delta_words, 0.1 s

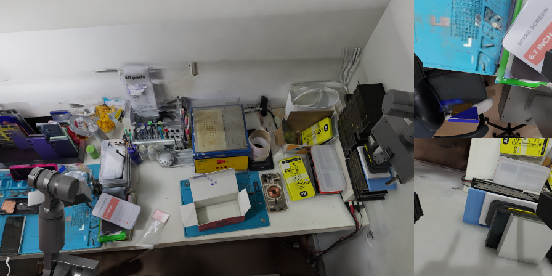R 478 956 386, -2 100 -2, -31 2 95, 96. L -483 1184 336, -3 100 1, 97 2 25, 96. Camera 1379, -2 89 45, 100 2 0

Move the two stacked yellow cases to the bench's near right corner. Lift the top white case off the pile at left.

R left 44 down 35 ccw 13 L right 34 down 7 near 1 ccw 9
